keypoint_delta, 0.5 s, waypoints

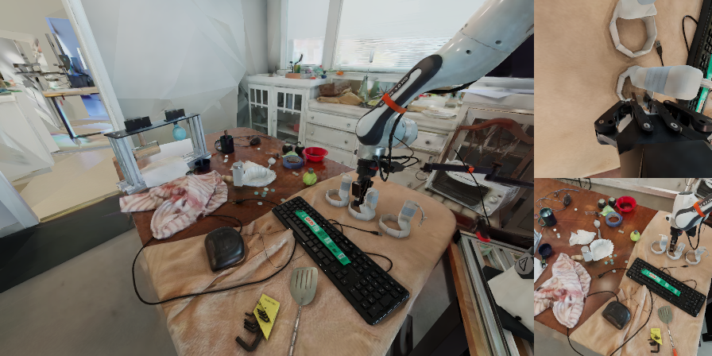R 345 485 621, -15 94 -29, -74 -30 -60, 19. Camera 522, -1 51 86, 100 1 0

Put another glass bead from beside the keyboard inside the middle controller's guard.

R501504496508505514486496496
